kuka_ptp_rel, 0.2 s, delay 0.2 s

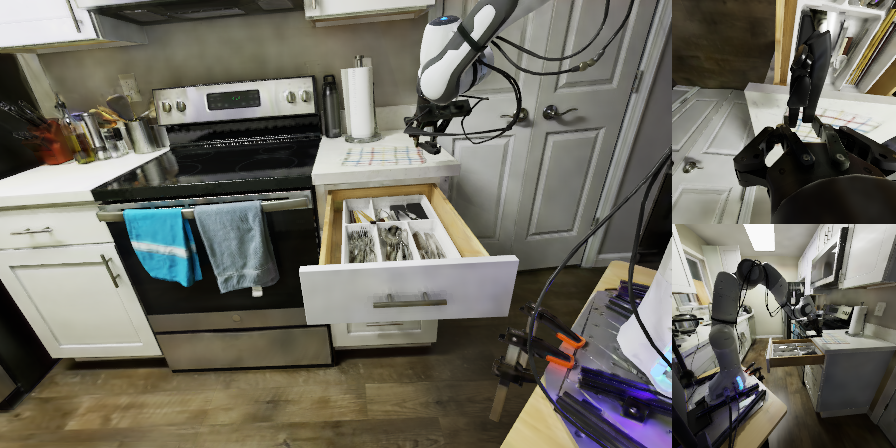R joints -16 17 -6 -115 -17 155 32, 644 -268 80, 31 -30 -90, 63 78 -4, 45. Camera 59 607 321, 69 -58 -44, -67 -74 -7

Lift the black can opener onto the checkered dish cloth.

PTP_REL {A1 -0.89, A2 2.09, A3 -0.27, A4 3.04, A5 0.48, A6 -0.72, A7 -0.54}
GRIP(4.4)
